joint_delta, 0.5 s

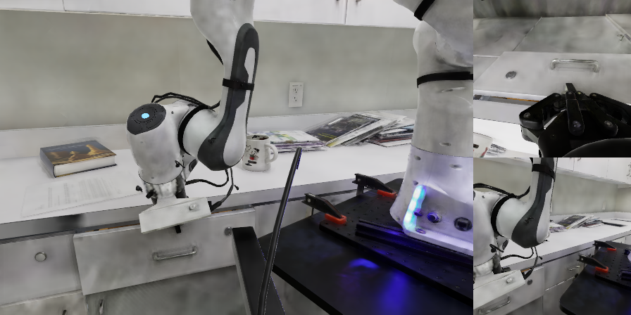R joints 43 45 -3 -118 -63 151 122, 450 303 -53, 34 -31 -89, 41 90 -15, 0. Camera -166 613 334, 74 -60 -29, -63 -78 0

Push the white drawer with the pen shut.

R483530498547506491458501
